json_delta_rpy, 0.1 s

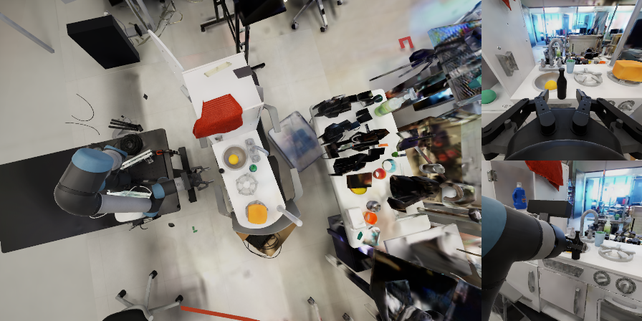R 623 -91 167, 92 13 -37, 14 -99 0, 60. Camera 787 -155 1200, 2 11 -99, 98 -20 0

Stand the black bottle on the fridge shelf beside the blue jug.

{"arm": {"position": {"x": 8.8, "y": 1.3, "z": -4.0}, "grip": 0.70}}
